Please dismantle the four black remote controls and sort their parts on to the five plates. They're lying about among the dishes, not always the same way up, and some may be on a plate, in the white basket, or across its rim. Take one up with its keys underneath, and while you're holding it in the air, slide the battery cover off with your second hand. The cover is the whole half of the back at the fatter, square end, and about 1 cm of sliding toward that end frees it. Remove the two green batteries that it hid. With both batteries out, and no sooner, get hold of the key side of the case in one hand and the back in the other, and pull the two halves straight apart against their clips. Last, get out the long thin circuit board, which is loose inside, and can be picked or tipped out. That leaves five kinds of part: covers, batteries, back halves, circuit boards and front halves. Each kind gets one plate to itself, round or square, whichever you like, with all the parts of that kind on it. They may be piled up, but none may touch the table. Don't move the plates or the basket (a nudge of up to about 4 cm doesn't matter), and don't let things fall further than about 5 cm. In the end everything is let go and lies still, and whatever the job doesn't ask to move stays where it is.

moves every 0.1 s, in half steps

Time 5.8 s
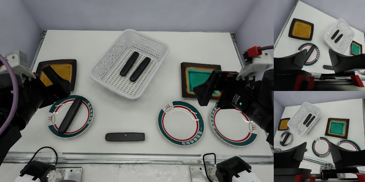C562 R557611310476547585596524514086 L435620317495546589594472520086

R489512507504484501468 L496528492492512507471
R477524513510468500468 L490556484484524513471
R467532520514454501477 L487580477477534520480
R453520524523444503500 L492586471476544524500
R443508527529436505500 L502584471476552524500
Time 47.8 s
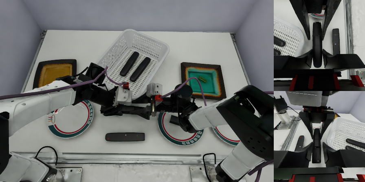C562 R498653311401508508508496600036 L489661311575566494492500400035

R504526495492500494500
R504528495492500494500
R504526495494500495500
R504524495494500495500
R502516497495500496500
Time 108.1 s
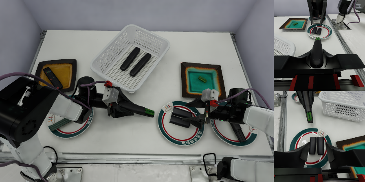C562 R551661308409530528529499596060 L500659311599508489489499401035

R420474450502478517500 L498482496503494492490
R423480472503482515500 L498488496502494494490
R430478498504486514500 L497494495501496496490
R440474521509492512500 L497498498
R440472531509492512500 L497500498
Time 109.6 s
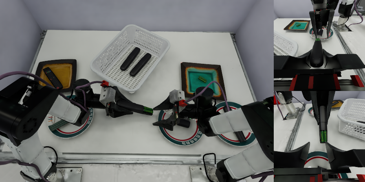C562 R520663305401516505506507600060 L499658312600506494494499400035

R466484537518506504500 L506498492
R466480537519504505500 L506496492
R464480536521504506500 L506498492
R463478534521504506500 L507498491
R463478534521504506500 L507498491
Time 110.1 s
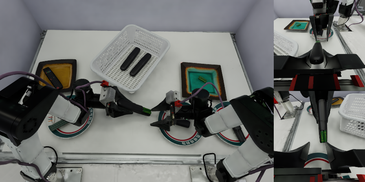C562 R518666305402518506508509599060 L499658312600506494494499400035

R466472534522502507500 L507496491
R468468534522502507500 L507496491
R470464532522500507500 L507496491
R471464533522500507500 L507496491503506500490
R472464532522500507500 L507496491503506500490
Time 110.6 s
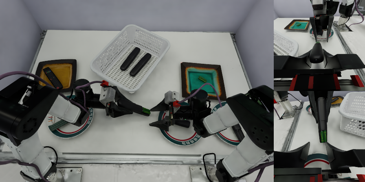C562 R518667305402518507509509599060 L499658312600506494494499400035

R472464532522500507500 L507496491503506500490
R471462531522500507500 L507496491503506500490
R471462531522500507500 L507496491503506500490
R471462531522500507500 L509496489503506500490
R486470524518500506500 L509496489503506500490
R501478518512500504500 L509496489503506500490
R510484513508500503500 L509496489503506500490
R521490506503500500500 L509496489503506500490
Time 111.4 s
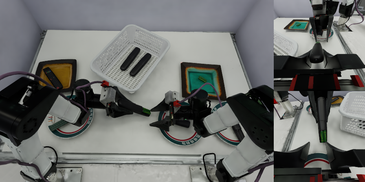C562 R518667305402518506508510599060 L499658312600506494494499400035

R521490509507500501500 L506496492
R523488516514502501500 L500496497
R518486522520502503500 L495494503
R516486525525502504500 L496494505
R500488520522500505500 L496494505
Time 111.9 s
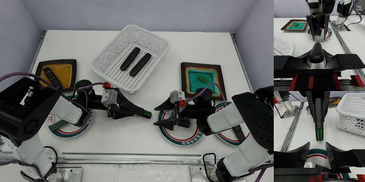C562 R522667306402516506508507599060 L500658310599506491491499400035

R485490516520500503500 L496492505
R470494515516500502500 L498492506
R464494517514502501500 L499494504
R461494520512504501500 L499496504
R464494530510510500500
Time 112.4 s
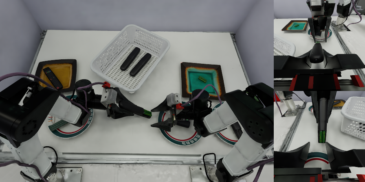C562 R518668305401515502503504600060 L500658310599506491491500400035

R469490536510512500500
R473488537512512501500
R474486536512510501500 L503496502
R471486533512508501500 L506496499
R467486532512508501500 L506496499
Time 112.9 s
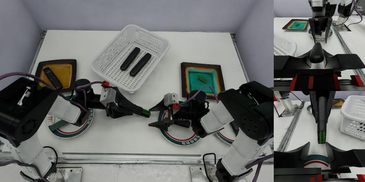C562 R516669306401516505505504600060 L499658311600506493493498400035

R464486530510508503500 L506496499
R466484530510506503500 L504496498
R479486530509508502500 L502498501
R485484532509510502500 L499498504
R486484530509510502500 L499500504
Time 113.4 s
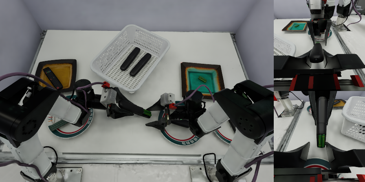C562 R514669306401515504504503600060 L500657310599506491491500400035

R488486529509510502500 L499502504
R488486529509510502500 L499502504
R489486527509508502500 L499502504
R494488523506506502500 L499502504
R499494514504504501500
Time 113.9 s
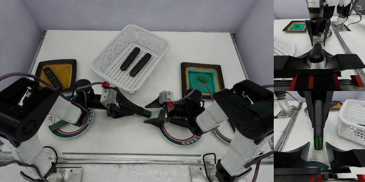C562 R512667309401515507507500600060 L500657310599506491491501400035

R501496506
hold
hold
hold
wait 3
R500500497500500500460
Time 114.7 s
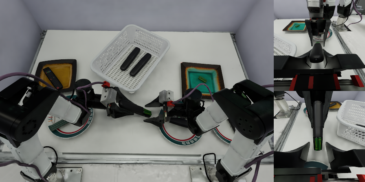C562 R512667310401515508508500600055 L500657311599506492492500400035

R500500497500500500460
R500500497500500500460
R500500497500500500468
R500500497500500500468
R500500497500500500468
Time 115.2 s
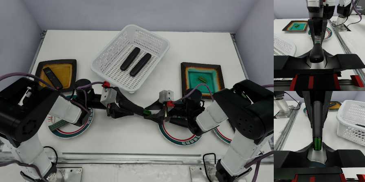C562 R512667310401515509509499600033 L500657311599506491491500400035

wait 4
L500500500500500500525
L500500500500500500525
L500500500500500500524
hold
hold
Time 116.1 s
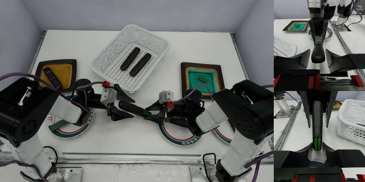C562 R512667309401515508508500600033 L500657311599506492492500400059

R500498503
hold
R503494502500500497490
R505492504501500493490
R506490502500500487490
R508490503501500486490
R509498505499500482490
R509502505498498480490
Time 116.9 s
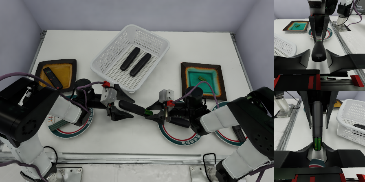C562 R513664309403520509509500600033 L500657311599506492492500400059

R508502506499498479490
R508498506499498479490
R508498503499498479490
R509498502497498478490
R509496502497498475490
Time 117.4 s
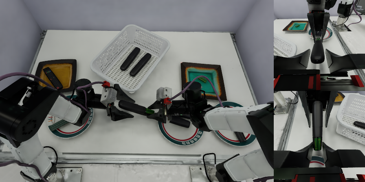C562 R515663309405531509509500600033 L500657311599506492492500400059

R509494502497498475490
R509490502498498473490
R511492499498498473490
R511492496497498472490
R510490497498498470490
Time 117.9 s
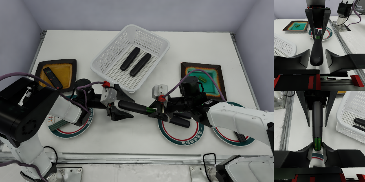C562 R516661309411545509510499600033 L500657311599506492492500400059

R510488497498496470490
R508484499498496470490
R511484499498498470490
R510484497498498470490
R509482495498498470490
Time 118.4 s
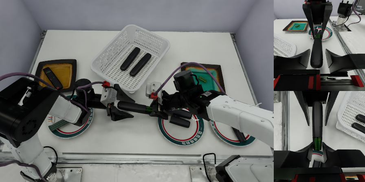C562 R516659310420559508509499600033 L500657311599506492492500400059

R508482496498498470490
R508480499498498473490
R508480499498498473490
R507482498497498475490
R505486497497496475490
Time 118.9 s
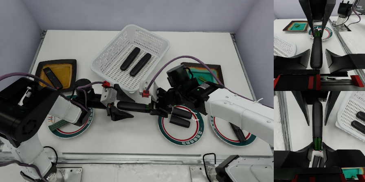C562 R516655310429570508510498600033 L500657311599506492492500400059

R500492497497496478490
R496496499496496479490
R494502498495498483490
R498504499494498488490
R501502498496498492490
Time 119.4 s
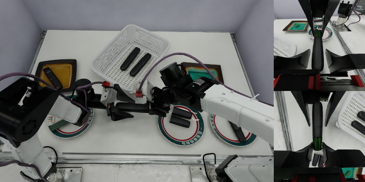C562 R515654309435576508508497600033 L500657311599506492492500400059

R502500501495498493490
hold
R498498503
R496498502
hold
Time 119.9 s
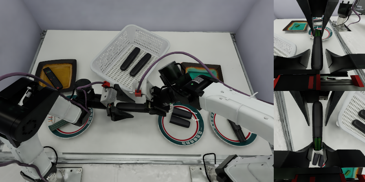C562 R515654310436577507508498600033 L500657311599506492492500400059

hold
hold
hold
hold
hold
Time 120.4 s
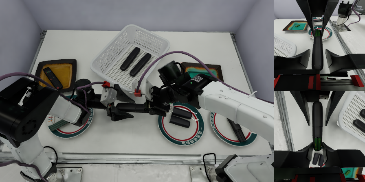C562 R516654309437578506508499600033 L500657311599506492492500400059

hold
hold
L500500500500500500460
L500500500500500500460
L500500500500500500460
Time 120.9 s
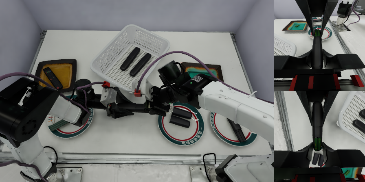C562 R515654310437578506508499600033 L500657311599506491491500400035

L500500500500500500465
L500500500500500500465
L500500500500500500465
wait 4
R500500500500500503518
R500500500500500503518
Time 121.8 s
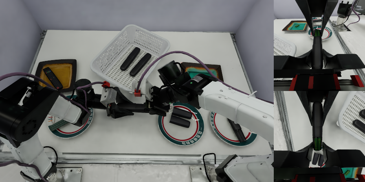C562 R515654310437577506507499600040 L500657311599506491491500400035

R500500500500500503518
hold
R504502498
R506504499
R505504497
R505470497
R505438497
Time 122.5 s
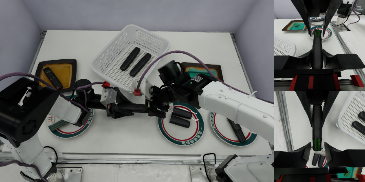C562 R515653310436577505507499600050 L500657310599506491491500400035

R507422498503500512500
R504412501507500526500
R508436493507498539500
R506462492507496543500
R500486490504494547500
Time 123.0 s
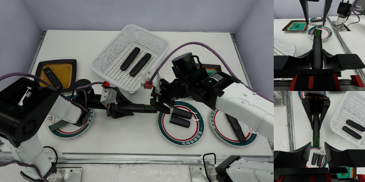C562 R516641310423564510508495600050 L500657310599506491491500400035

R492488494507492549500
R488480499512492553500
R486472502514494554500
R486470502513494551500
R485468503511494547500
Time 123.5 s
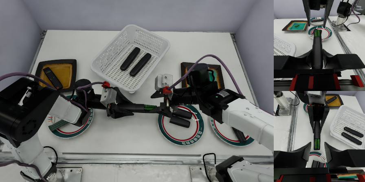C562 R516642309409540510507492599050 L500657310599506491491500400035

R488470503509494543493
R490474503509496540493
R493478502508496535480
R495482503506498531485
R496486505505498527484
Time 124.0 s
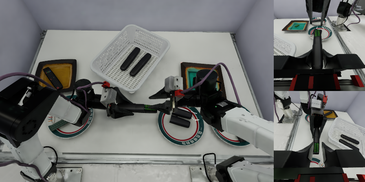C562 R514639310402519509507487599029 L500657310599506491491500400035

R498494503503498525494
R499500502500500523500
R500502503500500520500
R500506503498500516500
R501508506496502515500
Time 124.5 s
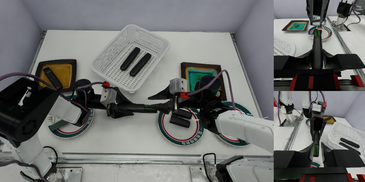C562 R514639310400507507506486599025 L500657310599506491491500400035

R502516504493502509500
R503520502489504504500
R505520504489504501500
R505524504487504500500
R506532502484504498500
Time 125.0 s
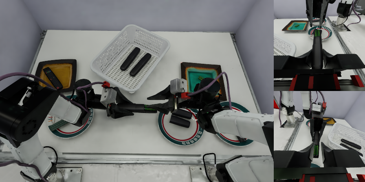C562 R513641310400504506506487599025 L500657310599506491491500400035

R506536502482506496500
R506528502485506496500
R506522502488506496500
R506520502490506497500
R506520502490506497500
R506520502490506497500
R506520502490506497500
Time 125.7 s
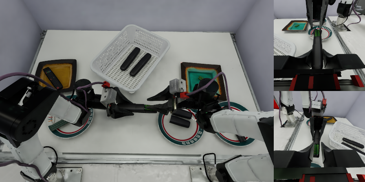C562 R513643310400504506505490599024 L500657310599506491491500400035

R506518502490506497500
R505514504491506498500
R502508504494504498500
R502504504
hold
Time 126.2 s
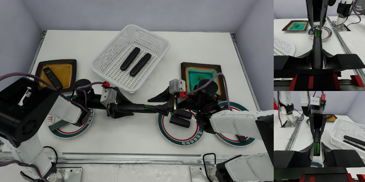C562 R514645310400506508507494600024 L500657310599506491491500400035

hold
hold
hold
hold
R499496502
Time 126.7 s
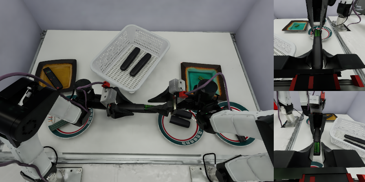C562 R514646310401507508508495600024 L500657310599506491491500400035

R499494502
R499494502
R499496502494502501500
R497498500486502502500
R497496500486502502500
R497496500489500501500
R498496503
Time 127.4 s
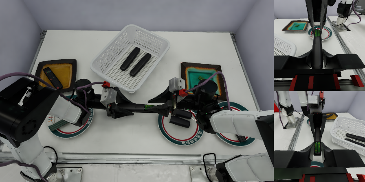C562 R514646310401507508508501600024 L500657311599506491491500400035

R498496503
R498496503
R498496503
R498494503
R498496503
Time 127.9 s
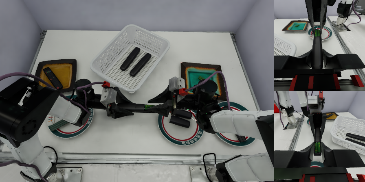C562 R514645310401507508509502600024 L500657311599506491491500400035

R498496503
hold
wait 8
R501508498498500499500
R501514498497500498500
R501516498
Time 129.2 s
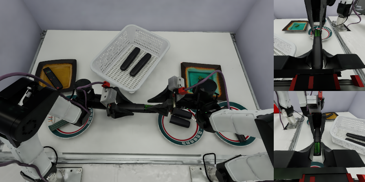C562 R514646310401507508509503600024 L500657311599506491491500400035

R501518498495500496500
R501518498495500496500
R501514498
R500514500497500498500
R500516500
